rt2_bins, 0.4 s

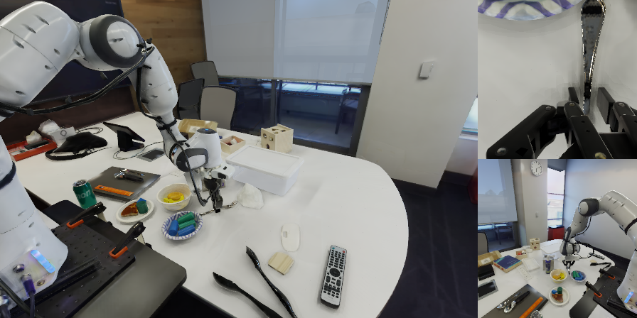R 540 -121 16, 0 -1 -100, 60 80 -1, 27. Camera -60 -619 642, 75 47 -46, 51 -86 -4

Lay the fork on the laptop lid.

0 129 128 127 127 128 128 255
